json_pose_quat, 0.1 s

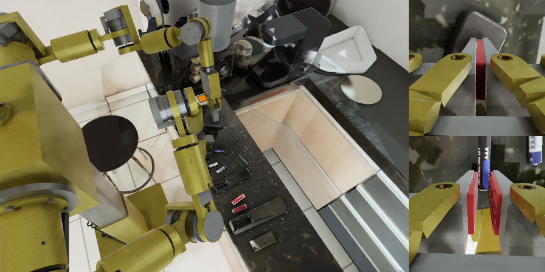R 427 -82 39, 8 9 -99, -22 -97 -10, 9. L 558 45 30, -2 -41 -91, -5 -91 41, 0. Camera 269 -454 811, 23 48 -85, 90 -43 0
{"right": {"position": [0.427, -0.082, 0.039], "rotation": [0.048, -0.992, 0.114, -0.037], "gripper": 0.009}, "left": {"position": [0.558, 0.045, 0.030], "rotation": [0.208, 0.978, -0.028, -0.006], "gripper": 0.000}}

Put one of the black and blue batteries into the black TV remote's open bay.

{"right": {"position": [0.427, -0.050, 0.060], "rotation": [0.076, -0.986, 0.146, -0.018], "gripper": 0.000}}
